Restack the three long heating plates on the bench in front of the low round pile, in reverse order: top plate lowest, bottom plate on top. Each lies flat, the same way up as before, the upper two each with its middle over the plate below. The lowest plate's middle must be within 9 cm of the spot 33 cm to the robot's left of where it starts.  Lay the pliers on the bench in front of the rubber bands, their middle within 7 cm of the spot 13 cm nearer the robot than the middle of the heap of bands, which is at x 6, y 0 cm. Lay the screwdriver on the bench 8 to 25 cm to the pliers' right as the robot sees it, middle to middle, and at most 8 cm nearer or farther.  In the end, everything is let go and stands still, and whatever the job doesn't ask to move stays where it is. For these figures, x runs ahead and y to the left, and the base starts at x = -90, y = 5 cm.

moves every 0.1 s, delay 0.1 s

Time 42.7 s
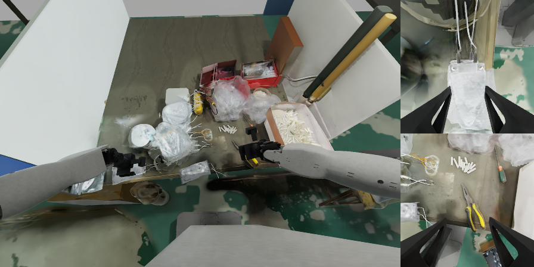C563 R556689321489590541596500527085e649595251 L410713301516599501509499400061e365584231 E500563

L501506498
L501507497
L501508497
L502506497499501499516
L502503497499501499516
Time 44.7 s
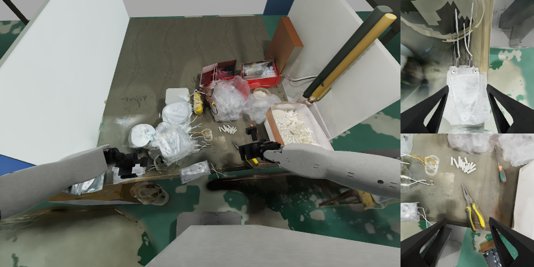C563 R556689321489590541596500527085e649595251 L413709300516599500508499400076e365584230 E500563

L530488491505499500500
L536495487504500499500
L535499486504499500500
L537500486503498500500
L527500489
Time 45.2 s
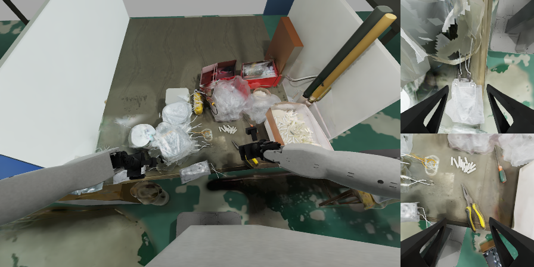C563 R556689321489590541596500527085e649595251 L427704299515598511511509401076e364583228 E500563

L528499490502500500500
L530499492505499501500
L537499489505499500500e508517496
L531500489e507515496
L529501489502499500500
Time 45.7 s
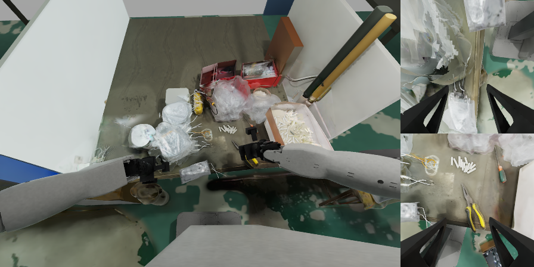C563 R556689321489590541596500527085e649595251 L442704296515597518512516402076e366588229 E500563

L531502487502498501500
L537500491504498500500
L532498494
L531499493
L532499494499498500500
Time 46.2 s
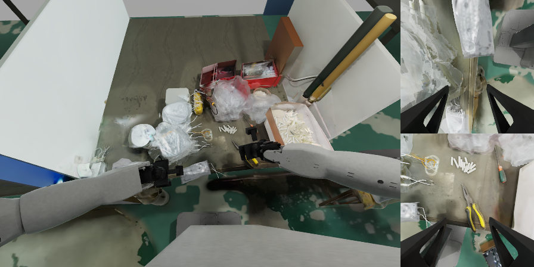C563 R556689321489590541596500527085e649595251 L457704293514596523514522403076e371597230 E500563

L537499495
L531499495
L532498499500499499500
L532499504500497500500
L536500505500496501500
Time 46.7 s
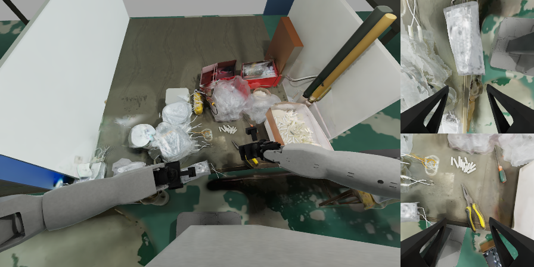C563 R556689321489590541596500527085e649595251 L470704292512597523517521404076e377604233 E500563

L532498501
L530498505495499498500
L528499512490498498500
L529498521489497499500e522485562
L528491533494497498500e522487555
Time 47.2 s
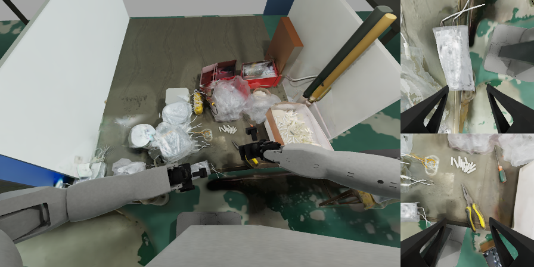C563 R556689321489590541596500527085e649595251 L482707289513598515521512403076e385610241 E500563

L531491533493498498500e525491549
L527495526493498498500e524495538
L521497522495499498500
L514497517497499499500
L509501506496499500500
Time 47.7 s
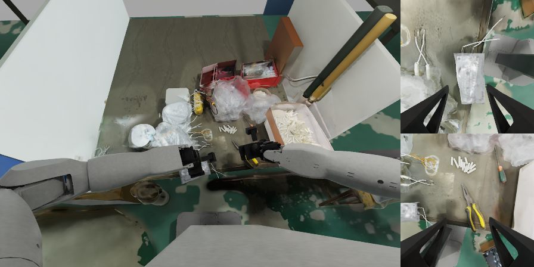C563 R556689321489590541596500527085e649595251 L494704303516598507524503403076e394608258 E500563

L504504501
L502505501
L503506501
L502507501
L502507501
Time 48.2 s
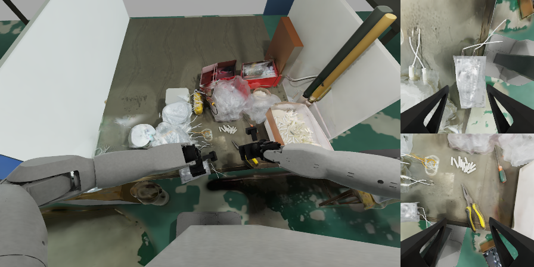C563 R556689321489590541596500527085e649595251 L495708303515599504526500403076e397608260 E500563

L502504500
hold
hold
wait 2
L501504498500501499500
L501509498
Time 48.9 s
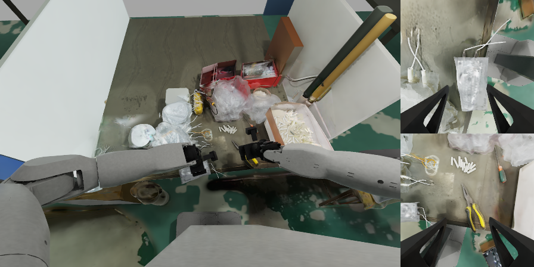C563 R556689321489590541596500527085e649595251 L495709304515599504526500403076e398609261 E500563

L501514497500502500500
L502515497
L502513499
L502510500
L500508501
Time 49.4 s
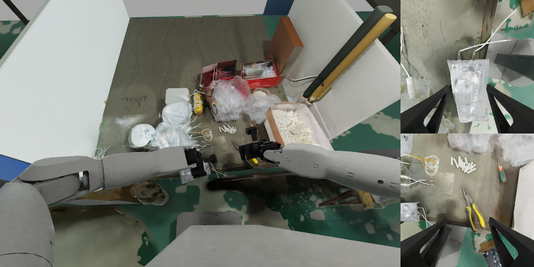C563 R556689321489590541596500527085e649595251 L496716303516599504524500403076e400611261 E500563

L500508500
L500504500500500501492e503505494
L500501500500500501492e501504495
L500500499500500500485
L499500497499500500485
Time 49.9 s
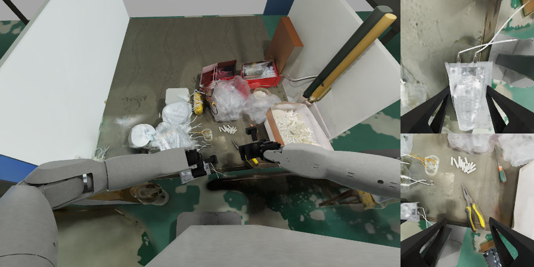C563 R556689321489590541596500527085e649595251 L496719303516599504523501403065e401613259 E500563

L499498499500500500485
L499498499500500500485
L499499500500500500492
L499499501500500500492
L499493500500500500492
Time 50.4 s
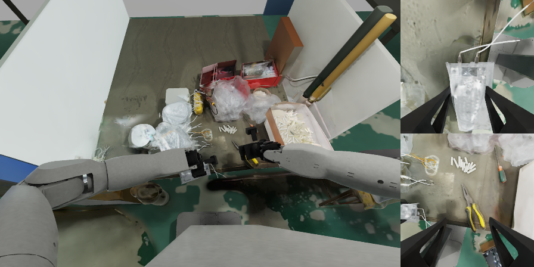C563 R556689321489590541596500527085e649595251 L496719303516599504523501403062e401613259 E500563

L499486499
L501476499
L499468503
L499467508
L499471509
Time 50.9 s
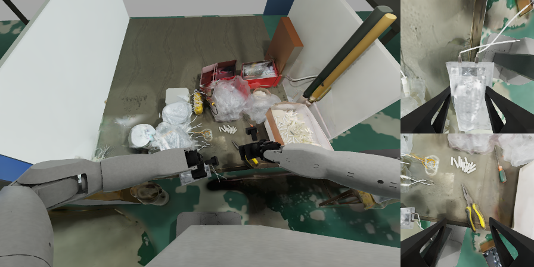C563 R556689321489590541596500527085e649595251 L497712300516599502522499402062e399612259 E500563

L498483506
L499492503
L499497503
L499497503
L499497503
L500497503
L500497503
L500497502
L500497502
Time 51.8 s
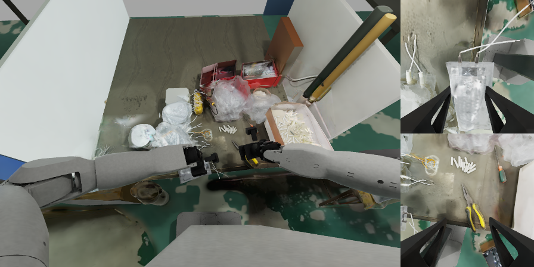C563 R556689321489590541596500527085e649595251 L497707301516599503522500403062e396609259 E500563

L500498501
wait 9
L492498497502500501490
L485498494503500501490
L473498488506501501490
L464500484508502502490
L472500485505501502490
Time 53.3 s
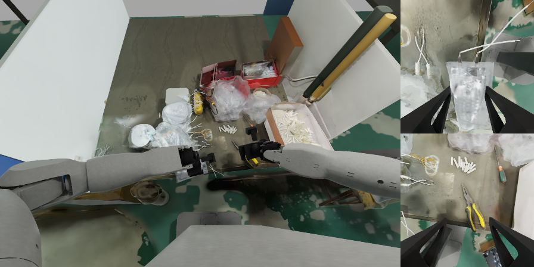C563 R556689321489590541596500527085e649595251 L490704302515598511522508403062e392607256 E500563

L471502483504501502490
L470500487507502501490
L467498484509503501490
L471499490505501502490e481492475
L470500493e483491478
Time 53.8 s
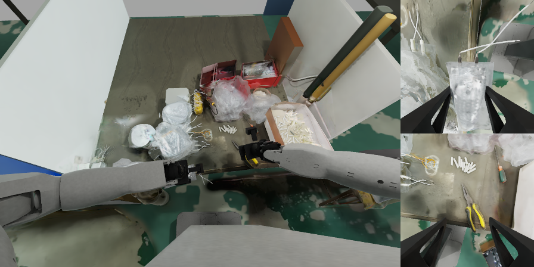C563 R556689321489590541596500527085e649595251 L476705295512597521518519404062e381601246 E500563

L469499495500501500490
L464501487499503499490
L470500494
L468498503e487488483
L469497507e488488483
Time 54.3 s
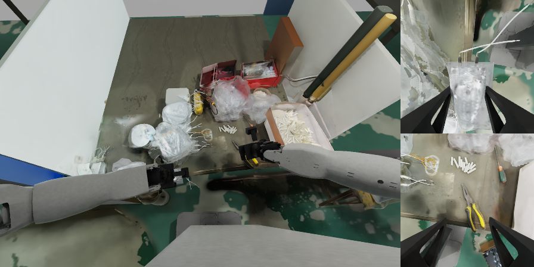C563 R556689321489590541596500527085e649595251 L460706291512597521516519403062e372594237 E500563

L465498506501502500490
L469504495
L468502500496501501490
L469499508494501499490
L464496514494501499490e492487493
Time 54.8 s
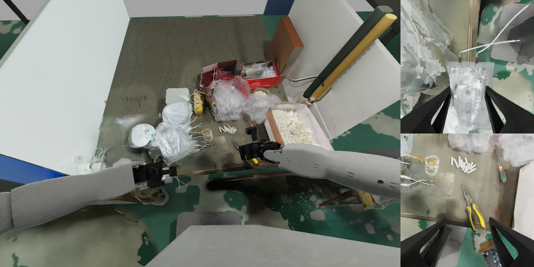C563 R556689321489590541596500527085e649595251 L447706292514598517514515402062e368589232 E500563

L472497511e494492492
L469500507497500501490
L469504496492502499490
L464502502492501499490
L459498512494500500490
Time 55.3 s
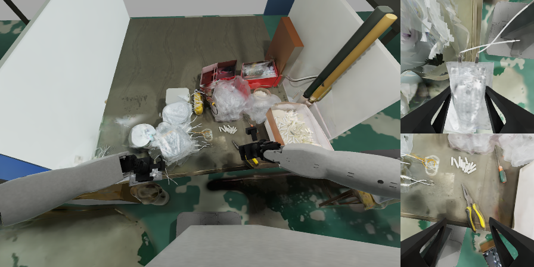C563 R556689321489590541596500527085e649595251 L434706295516599506512504401062e365585231 E500563

L458495518496500500490
L467497513
L474500507498501500490
L481504503
L483506504e501503496
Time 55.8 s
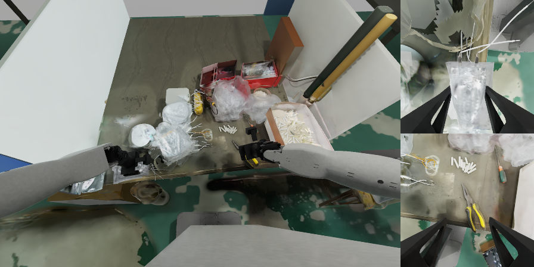C563 R556689321489590541596500527085e649595251 L417705300516599501512499401062e364581231 E500563

L490504502e501503496
L495507500
L496514490
L498509496
L500508498
